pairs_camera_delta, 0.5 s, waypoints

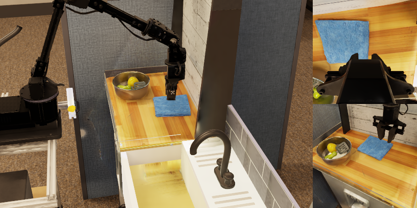R 40 -31 1187, 0 85 53, 7 53 -85, 21. Camera 673, 0 -85 -53

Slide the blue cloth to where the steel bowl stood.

position x=-46 y=-67 z=-10 rotation rx=+0.3 ry=+0.2 rz=-0.2 grip=+29
